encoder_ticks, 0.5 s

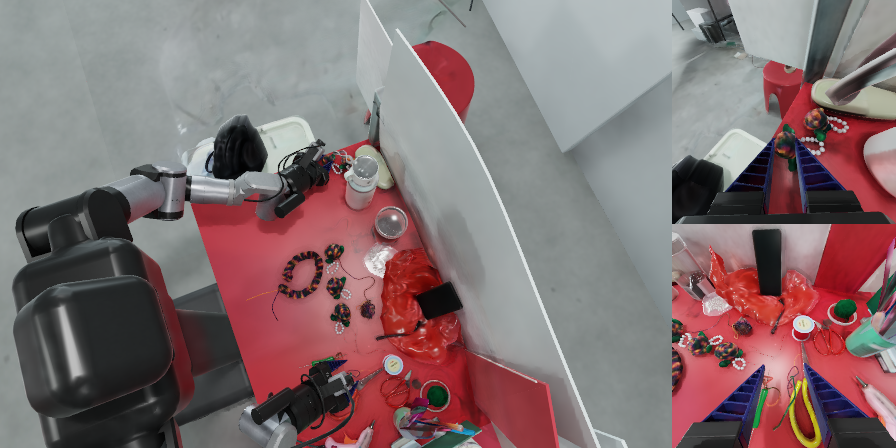R joints 7 -52 29 -128 3 47 -39, 355 -246 105, 76 10 -64, 14 -99 0, 58. L joints -25 28 -28 -67 -25 47 7, 523 361 21, 73 39 -56, 47 -88 0, 30. Camera 366 -113 1284, 8 21 -97, 93 -36 0
2130,1460,2373,589,2082,2585,1607,58,1762,2364,1726,1285,1760,2578,2124,30

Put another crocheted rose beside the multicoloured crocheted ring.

2130,1460,2373,588,2082,2585,1607,57,1822,2412,1733,1085,1814,2694,2186,24
